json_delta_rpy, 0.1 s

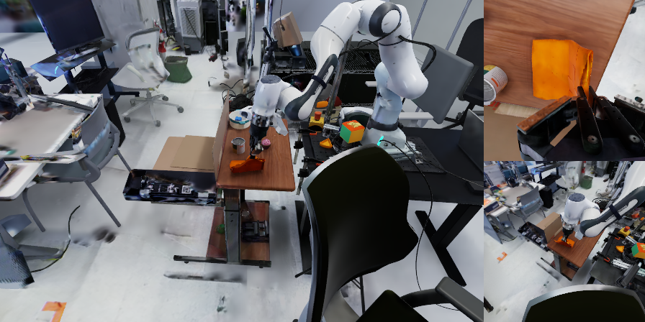R 596 268 119, 16 4 -99, -26 96 -1, 9. Camera 545 1175 827, 8 -77 -63, -99 -11 0

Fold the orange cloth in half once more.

{"arm": {"position": {"x": -1.0, "y": 4.1, "z": -0.2}, "rotation": {"roll": 0.1, "pitch": 0.2, "yaw": -0.2}, "grip": 0.00}}
